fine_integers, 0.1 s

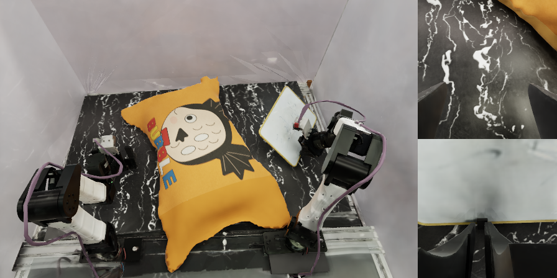R 334 -413 44, 37 47 -80, 82 -56 5, 11. L 352 312 51, 95 -3 -32, 0 -100 8, 89. Camera -166 -36 882, 57 0 -82, -4 -100 -3
33434,-41314,4447,-24321,-13073,-8467,1106,35231,31233,5091,24953,681,17904,8940

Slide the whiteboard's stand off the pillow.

32187,-40507,4338,-23925,-12930,-8226,0,35240,31232,5105,24947,679,17910,8940
